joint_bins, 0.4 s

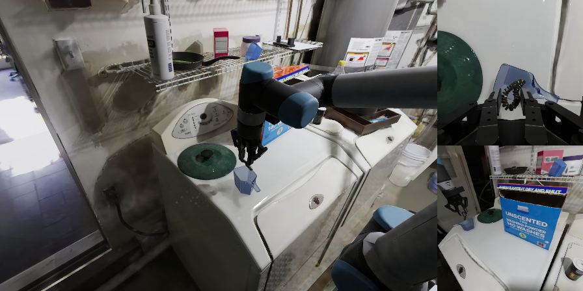R joints -180 -102 121 -115 -94 87, 407 118 130, 10 -8 -99, -99 -6 -10, 27. Camera 19 537 564, 65 -51 -57, -61 -79 1

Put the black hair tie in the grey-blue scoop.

126 135 144 103 131 126 1
